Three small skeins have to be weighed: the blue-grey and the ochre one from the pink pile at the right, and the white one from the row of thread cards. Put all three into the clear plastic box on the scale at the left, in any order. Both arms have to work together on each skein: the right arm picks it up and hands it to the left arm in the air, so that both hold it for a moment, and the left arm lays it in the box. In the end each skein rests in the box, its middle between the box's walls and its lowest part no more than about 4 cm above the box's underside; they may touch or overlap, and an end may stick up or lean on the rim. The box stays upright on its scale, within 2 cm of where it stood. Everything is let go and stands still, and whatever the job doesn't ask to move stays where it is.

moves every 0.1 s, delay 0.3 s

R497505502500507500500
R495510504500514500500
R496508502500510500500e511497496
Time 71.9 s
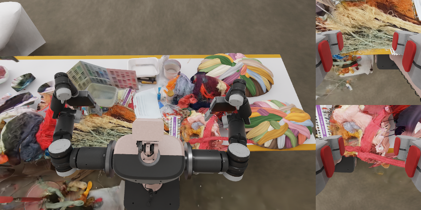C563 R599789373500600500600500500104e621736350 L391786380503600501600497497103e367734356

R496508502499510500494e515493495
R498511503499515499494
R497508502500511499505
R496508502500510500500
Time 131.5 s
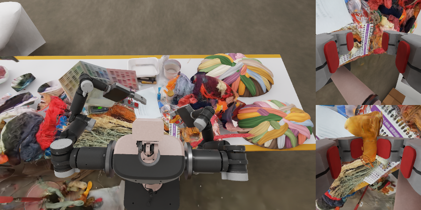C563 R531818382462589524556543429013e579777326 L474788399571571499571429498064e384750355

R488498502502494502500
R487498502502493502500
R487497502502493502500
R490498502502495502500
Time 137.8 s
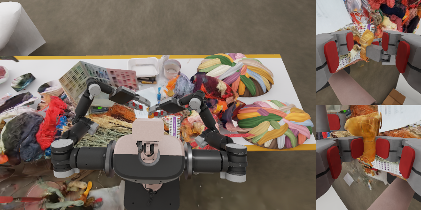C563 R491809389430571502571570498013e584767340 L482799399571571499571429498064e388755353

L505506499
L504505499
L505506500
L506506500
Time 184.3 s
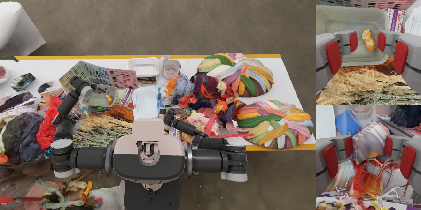C563 R522863426497587549600502504066e567769333 L398812437511592537598496481046e364746350

R498500498
R498500498
R498500498
R498500498
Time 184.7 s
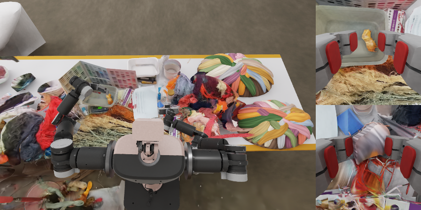C563 R521863425497587549600502504066e567769332 L398812437511592537598496481046e364746350

R498501498
R499501498
R498500498
R498500498
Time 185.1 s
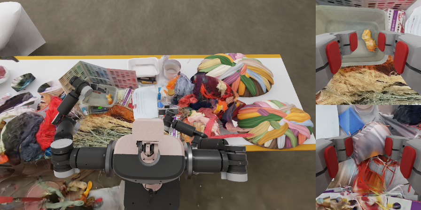C563 R520863425497587549600502504066e567769332 L398812437511592537598496481046e364746350

R498500498
hold
hold
hold
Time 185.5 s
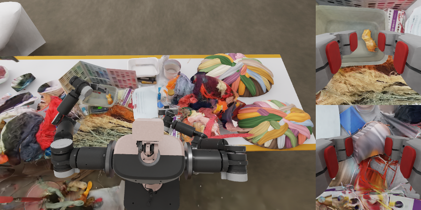C563 R519863424497587549600502504066e566770332 L398812437511592537598496481046e364746350

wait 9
R500497500
R500494500
R500488500
R500483500
R499489501
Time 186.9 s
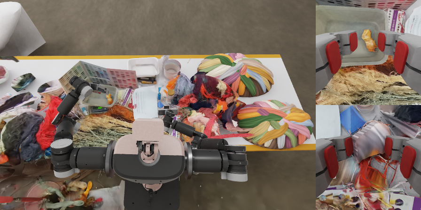C563 R519863423497587548600502503066e566770331 L398812437511592537598496481046e364746350

R500497501
hold
hold
hold
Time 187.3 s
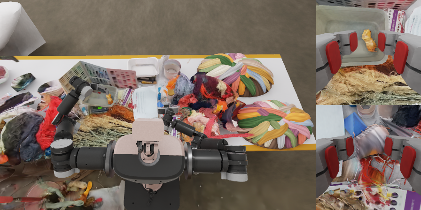C563 R519858423497587549600502503066e566769331 L398812437511592537598496481046e364746350

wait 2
R500500502499498500523
R501499503497497499523
R501498505497497499508
R501498505498498500500
R501498504498498500500
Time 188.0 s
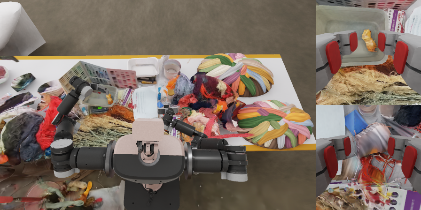C563 R519858424496588547600501506089e566768333 L398812437511592537598496481046e364746350

R500499503498498499500
R501499503499498499500
R500499502499498500500e505494508
R501499502498498500500e505493510
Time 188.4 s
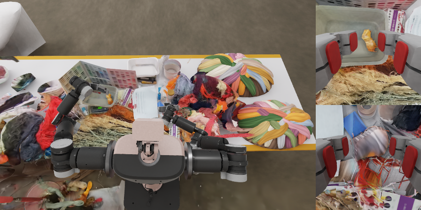C563 R520858425495590543600500510089e566765336 L398812437511592537598496481046e364746350

R502498504
R501498504499499499500
R501499502498498499500
R500498503
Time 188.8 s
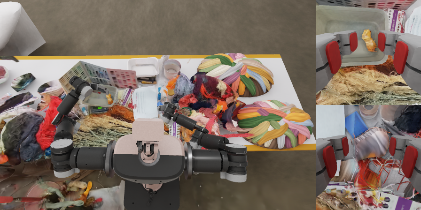C563 R520857426494591541599501512089e567762339 L398812437511592537598496481046e364746350

R501499503499498500500
R500499502498498500500
R501499503498498500500
R500499503
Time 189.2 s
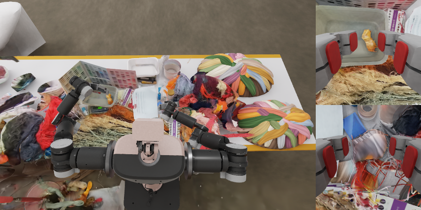C563 R520857427494592539599500515089e566759341 L398812437511592537598496481046e364746350

R500499502
Re501495505
Re502495504
hold
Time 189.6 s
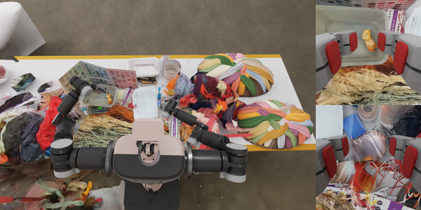C563 R521857428493592538599500517089e566757343 L398812437511592537598496481046e364746350

hold
hold
hold
hold
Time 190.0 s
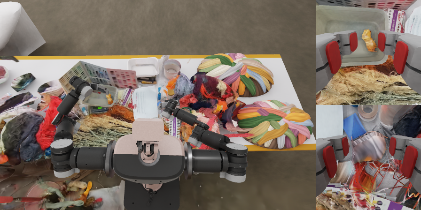C563 R521857428493592538599500517089e567756344 L398812437511592537598496481046e364746350

hold
hold
hold
R500501500
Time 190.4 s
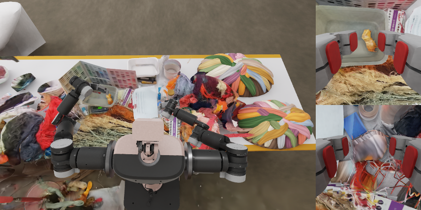C563 R520857428493593537599501517089e567756344 L398812437511592537598496481046e364746350

R500502500
R500502500
R500502500
R500503500
R500503499499500499500
R500503499
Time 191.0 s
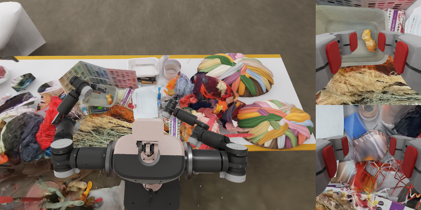C563 R520858428493593537599501517089e566756344 L398812437511592537598496481046e364746350

hold
R500502500
R500503500
R500503500
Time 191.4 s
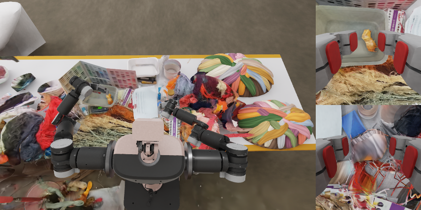C563 R521859428494593536599500517089e565755344 L398812437511592537598496481046e364746350

R500502500
R500502500
R500503500
R499503499
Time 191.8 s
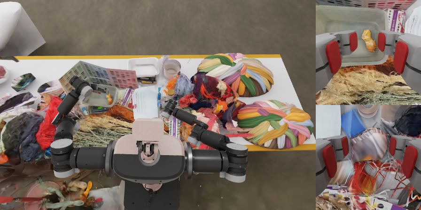C563 R521860428494593536599500517089e565755344 L398812437511592537598496481046e364746350

R499502499
R500502500
R500502500
R500502500
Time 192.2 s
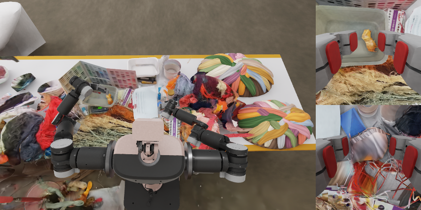C563 R521861428494593536599500517089e565755344 L398812437511592537598496481046e364746350

R500503500
R500503500
R500503500
R500500500
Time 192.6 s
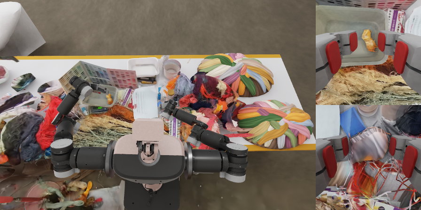C563 R521862428494593536599500517089e565754344 L398812437511592537598496481046e364746350

R500500500
hold
hold
hold
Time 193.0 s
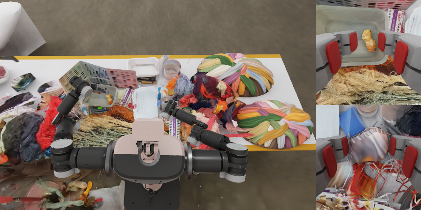C563 R521862428494593537599500517089e564754344 L398812437511592537598496481046e364746350

hold
R499500499500500500495
R499500498500500500495
R499500498
R499500498
